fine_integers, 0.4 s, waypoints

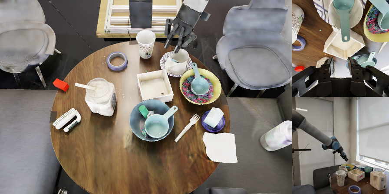R 579 134 200, 41 -38 -83, 68 73 1, 32. Camera 1110 33 815, -45 0 -89, -1 100 1
57893,13414,20046,9494,23928,-2814,3207

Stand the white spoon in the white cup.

65621,-2298,23269,14786,24565,-2064,3197
